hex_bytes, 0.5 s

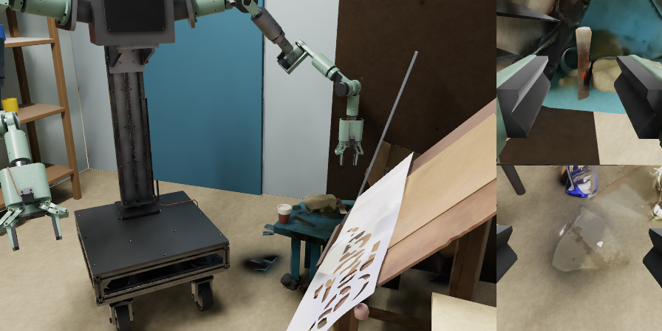R -469 499 856, 37 67 -64, -88 3 -48, 75. L 440 646 1812, 0 100 0, -100 0 -1, 44. Base. Camera 920, 0 34 94, 100 0 0

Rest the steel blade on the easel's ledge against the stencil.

6B380E92E8008008000007FC8029C8800800800634800800800
